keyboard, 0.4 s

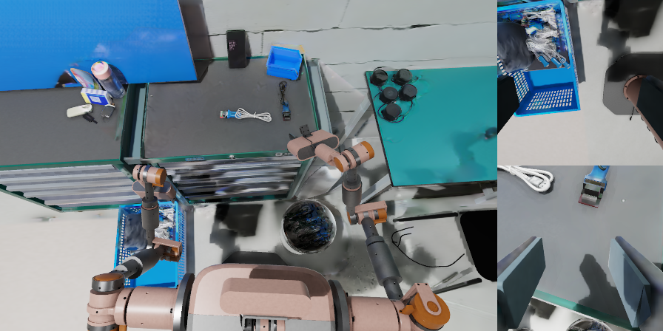R 177 909 492, -26 69 68, 93 -1 37, 42. L -368 1163 316, 0 100 -6, 100 -1 -4, 78. Camera 1863, 0 93 38, 100 0 0

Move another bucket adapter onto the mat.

R> d12 f12 s42 q6 x1
